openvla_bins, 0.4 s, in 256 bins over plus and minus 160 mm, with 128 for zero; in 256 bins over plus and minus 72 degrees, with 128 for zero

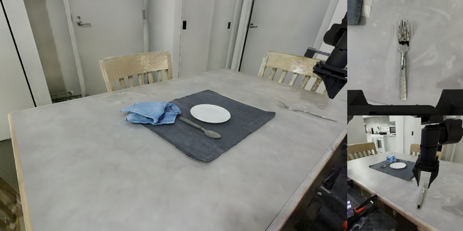R 566 -77 668, -18 83 53, 56 -36 75, 38. Camera 314, 5 -88 -47

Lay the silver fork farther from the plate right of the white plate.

128 128 128 128 128 128 129
